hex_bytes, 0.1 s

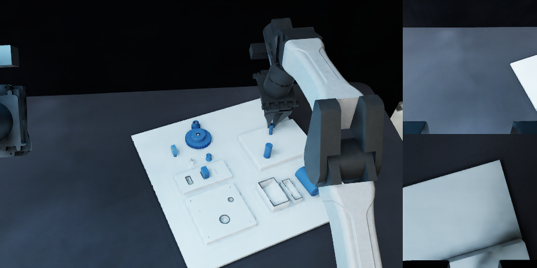R 169 659 670, -5 94 33, 99 1 13, 9. L -286 482 433, -5 67 74, 100 -1 7, 23. Camera 709, 1 72 69, 100 -1 0

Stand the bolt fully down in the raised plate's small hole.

800800800800800800FFF800800800800800800B06
